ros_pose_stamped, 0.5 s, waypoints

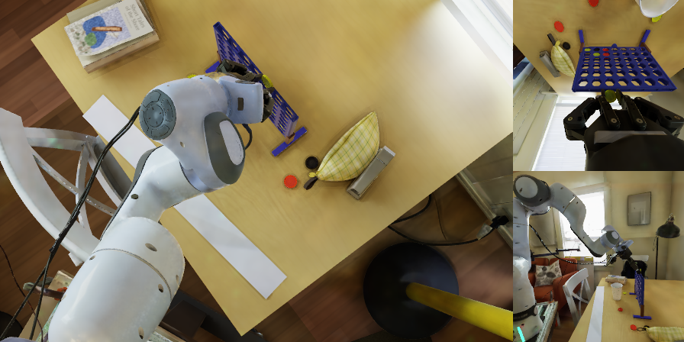R 656 61 263, 54 -22 -82, 37 93 0, 31. Camera 400 -70 1266, 10 6 -99, 49 -87 0
pose: {position: {x: 0.6562, y: 0.0609, z: 0.2627}, orientation: {x: 0.179, y: 0.936, z: -0.058, w: 0.297}}
gripper: {position: 0.0308}

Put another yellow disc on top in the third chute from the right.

pose: {position: {x: 0.6579, y: 0.0619, z: 0.2567}, orientation: {x: 0.183, y: 0.937, z: -0.057, w: 0.290}}
gripper: {position: 0.0201}
